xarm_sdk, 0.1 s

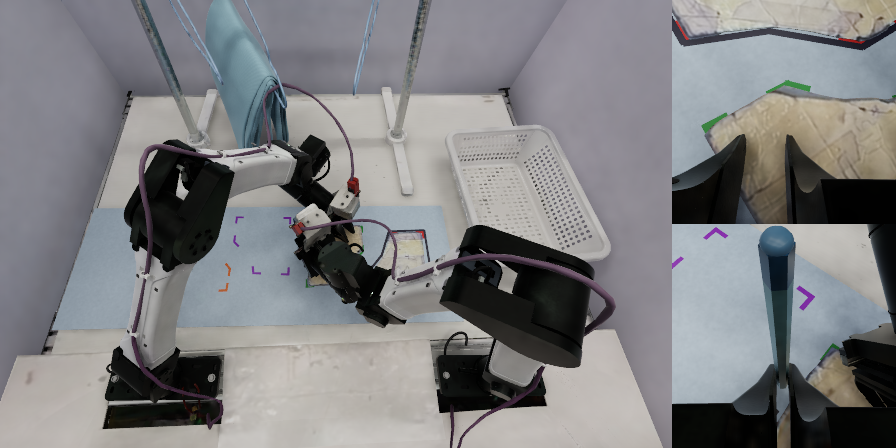R 263 62 51, 73 61 -32, 64 -76 1, 7. L 296 -42 24, -44 -77 -47, -87 49 1, 24. Camera -10 7 692, 44 -3 -90, -1 -100 3
right.set_servo_cartesian([262.7, 62.0, 51.0, 177.4, -71.1, 42.5])
right.set_gripper_position(64)
left.set_servo_cartesian([295.7, -42.1, 23.6, 178.6, -61.8, -118.2])
left.set_gripper_position(222)

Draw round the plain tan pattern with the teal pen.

right.set_servo_cartesian([262.4, 62.1, 49.7, 177.6, -71.2, 42.1])
right.set_gripper_position(0)
left.set_servo_cartesian([295.3, -41.2, 20.3, 177.2, -61.4, -117.0])
left.set_gripper_position(223)
